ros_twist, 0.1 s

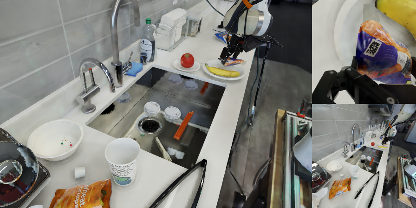R 389 -475 226, 13 -20 -97, 47 87 -11, 81. Camera 272 604 695, 35 -71 -61, -88 -48 6

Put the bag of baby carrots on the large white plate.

twist: {linear: {x: 0.001, y: 0.001, z: -0.021}, angular: {x: 0.00, y: 0.00, z: 0.00}}
gripper: {position: 0.041}
